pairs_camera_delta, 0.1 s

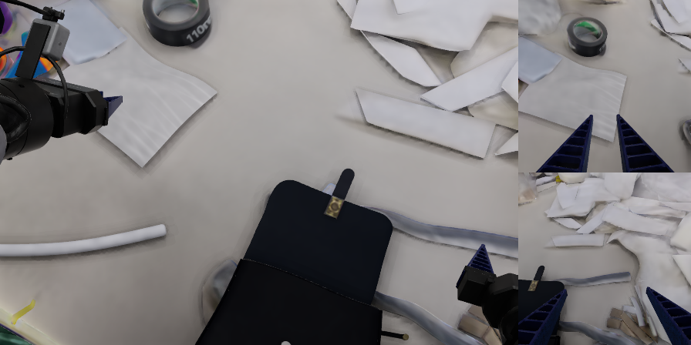R 308 105 667, 23 -47 85, 96 28 -10, 103. L -215 -109 833, 40 -30 87, 91 24 -34, 32. Camera 879, 0 -39 -92

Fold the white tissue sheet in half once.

L: position x=-21 y=+11 z=+39 rotation rx=-11.0 ry=-1.1 rz=-15.2 grip=-3
